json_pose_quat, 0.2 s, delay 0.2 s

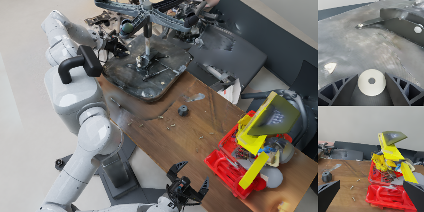R 258 -420 331, 89 36 -29, 38 -92 2, 90. L 373 542 70, 79 -25 -57, -31 -95 0, 49. Camera 6 -584 1216, 26 47 -84, 88 -48 0
{"right": {"position": [0.258, -0.420, 0.331], "rotation": [0.107, -0.787, -0.164, -0.585], "gripper": 0.090}, "left": {"position": [0.373, 0.542, 0.070], "rotation": [0.072, 0.874, -0.139, 0.461], "gripper": 0.049}}

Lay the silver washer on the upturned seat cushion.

{"right": {"gripper": 0.089}, "left": {"position": [0.368, 0.541, 0.085], "rotation": [0.074, 0.875, -0.139, 0.457], "gripper": 0.050}}
